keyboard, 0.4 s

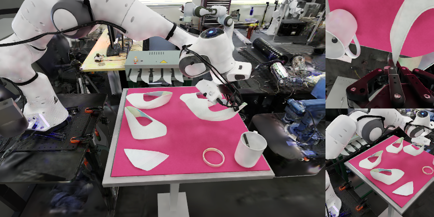R 303 469 583, 45 89 3, -26 9 96, 6. Camera 632, 0 63 78, 100 0 0

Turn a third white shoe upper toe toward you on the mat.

> d5 f39 s1 k1 q3 l1 x6
